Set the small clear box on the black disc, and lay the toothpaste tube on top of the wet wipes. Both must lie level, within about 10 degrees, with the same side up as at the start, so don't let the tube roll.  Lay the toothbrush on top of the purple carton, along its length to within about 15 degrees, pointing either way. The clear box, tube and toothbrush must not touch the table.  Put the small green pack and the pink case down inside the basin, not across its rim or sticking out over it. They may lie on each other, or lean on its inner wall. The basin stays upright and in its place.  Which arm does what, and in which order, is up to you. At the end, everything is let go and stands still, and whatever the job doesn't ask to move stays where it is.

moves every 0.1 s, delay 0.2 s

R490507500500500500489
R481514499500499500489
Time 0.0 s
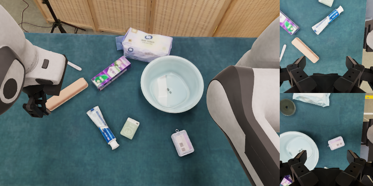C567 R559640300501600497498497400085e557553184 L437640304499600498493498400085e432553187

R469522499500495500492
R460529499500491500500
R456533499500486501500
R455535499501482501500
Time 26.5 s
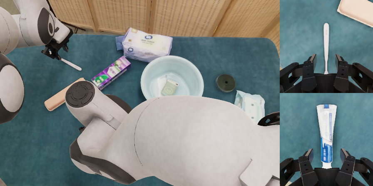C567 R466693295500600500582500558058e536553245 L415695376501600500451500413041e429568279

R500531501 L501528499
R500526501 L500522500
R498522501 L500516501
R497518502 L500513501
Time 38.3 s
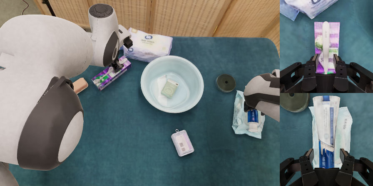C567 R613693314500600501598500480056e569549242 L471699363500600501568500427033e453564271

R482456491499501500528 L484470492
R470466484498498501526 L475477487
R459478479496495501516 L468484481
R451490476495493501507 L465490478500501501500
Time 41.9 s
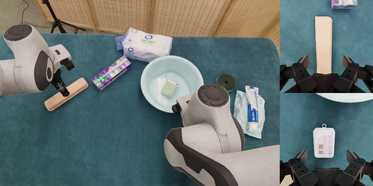C567 R545693286505599488593500536084e558545216 L422692335500600498563498423072e433551252

R493504500 L496502502
R496503500 L498502501
R498502501
L502501501
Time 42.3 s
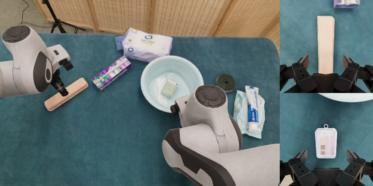C567 R544693286504599487594500535084e557545217 L420693335500600500564500423072e433550252

R500499502 L502501501
R500498502 L502501501
R500498502
hold
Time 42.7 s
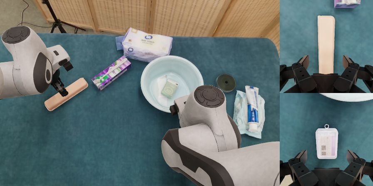C567 R543694286504599487594500534084e557545218 L420693335500600500564500423072e433550252

hold
hold
hold
hold
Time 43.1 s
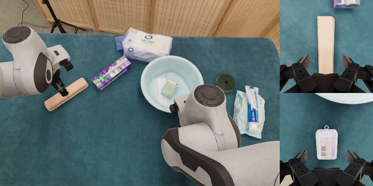C567 R543694286504599488594500534084e557545219 L421693335500600500564500423072e433551252

hold
R501509498
R501517497
R501526496
R502531496
R502531496
R503528496
R503523497
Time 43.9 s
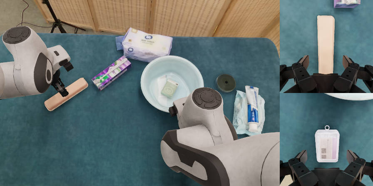C567 R543699285504599487594501534084e556545225 L421693335500600500564500423072e433551252

R503519499
R503515500
R504513501
R504512501
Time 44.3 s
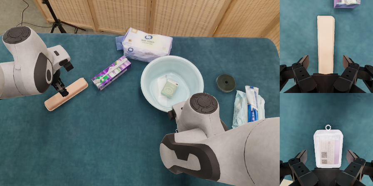C567 R543706284504599486594501534084e554547234 L421693335500600500564500423072e433551252

R504512502
R504509502
R504507503
R504504503
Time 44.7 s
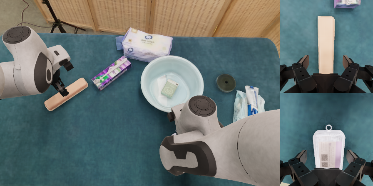C567 R543709283504599486594501534084e553547238 L421693336500600500564500423072e433551252

R504503504
R504502504502499499460
R504502504502499499460
R503502503501499500460
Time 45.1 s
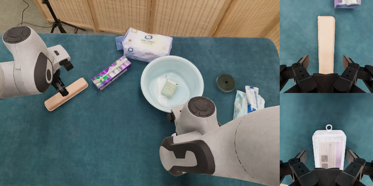C567 R543710283504599486594501534082e553548240 L421693336500600500564500423072e433551252

R502502501500500500460
R502501501500500500460
R501501500500500500460
R501501500500500500460
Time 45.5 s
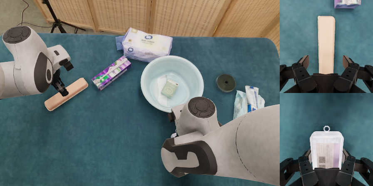C567 R544710284505599487594500534058e553548241 L421693336500600500564500423072e433551252

R501501500500500500460
hold
R501486500
R501471500
R501468500
R501456501
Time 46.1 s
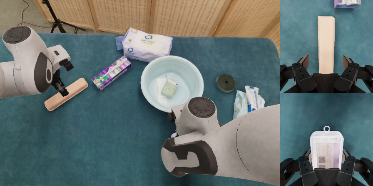C567 R544709284505599487594500534058e554548239 L421693336500600500564500423072e433551252

R501448500
R501448499
R505447503500501502490
R509447507500503502490
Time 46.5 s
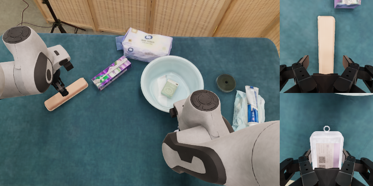C567 R545701286506599487594499533058e555546229 L421693336500600500564500423072e433551252

R507459505500502503490
R511462510500503503490
R513465513499505503490
R518468519498506503490
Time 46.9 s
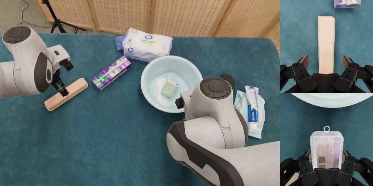C567 R548689290506599488595498530058e558545215 L421693336500600500564500423072e433551252

R522470525498506502490
R524475528498506502490
R525480530498506502490
R526487532497506502490
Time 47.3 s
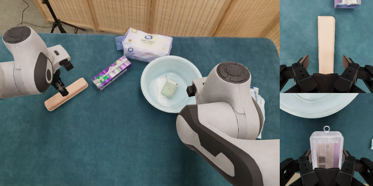C567 R555681297504599489598498522058e559545213 L421693336500600500564500423072e433551252

R526491533496506501490
R526495534496506501490
R525498535496505501490
R525500535496505501490
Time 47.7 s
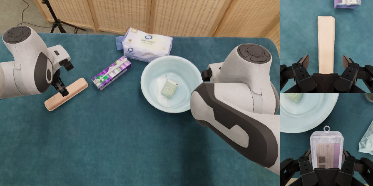C567 R564678308503599490599499512058e560545219 L421693336500600500564500423072e433551252

R525502536496505502490
R524503536496506502490
R523504536496506502490
R521506537497506503490
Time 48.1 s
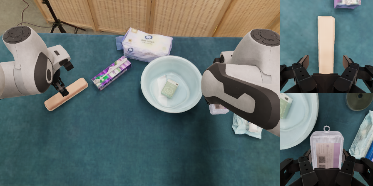C567 R574679319502599489600498504058e561546231 L421693336500600500564500423072e433551252

R519507537497507503490
R517509538497507504490
R517510538498507504490
R516512538498507504490
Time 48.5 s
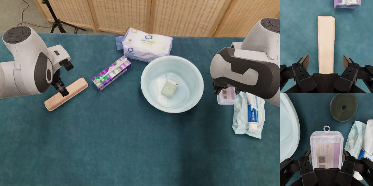C567 R584682329503599488600497496058e562549244 L421693336500600500564500423072e433551252

R516513538498507504490
R515516538498506504490 L500509500
R514518537498505504490 L500518500
R510520533498503504490 L500527500
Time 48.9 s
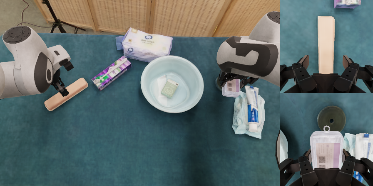C567 R593688339502599488599497487058e565555256 L421693336500600500564500423072e434551253

R505520529499501505490 L498532502
R501517525499500505490 L496531503
R495514519500499505490 L494528504502503501500
R491510515500499504490 L493523505502503501500
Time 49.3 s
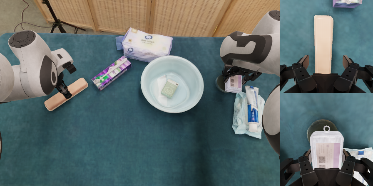C567 R600696347501599486598496482058e567561267 L422699334501600499566499425072e435553256

R488507511501498504490 L492518506502503500500
R486504510502498504490 L493515506502503500500
R486501510502498504490 L493512506503503500500
R485500510502498505490 L493511505503503501500
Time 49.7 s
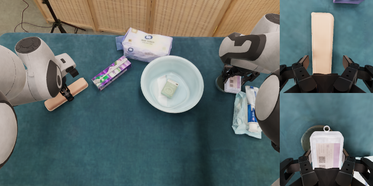C567 R602703349501599484598496482058e568566273 L422705334501600498566498425072e436555262

R485499510502498505490 L494511504503503501500
R485499510502498505490 L494510504502503501500
R486497509502499504490 L494508504502503501500
R486497509502499504490 L493506505502503501500
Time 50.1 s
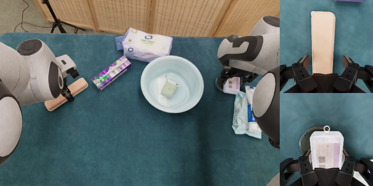C567 R602705349501599484598496482058e568568274 L422708334501600498565498424072e436557264

R485497509502499504490 L493504505503502500500
R485497509502499504490 L494503505503502500500
R485497509502499504490 L494503504503503500460
R485497509502499504490 L494503504503503501460
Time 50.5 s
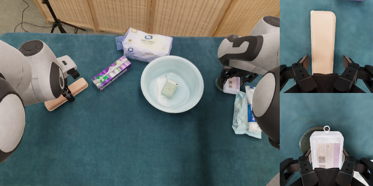C567 R602705349501599484598496482058e569568274 L422709335501600498566498425072e437558266

R487497507502498504490 L495503502502502501460
R491497504501498503490 L497503501501501501460
R496497501 L499501499500501500460
R500496500 L500500499500501500460
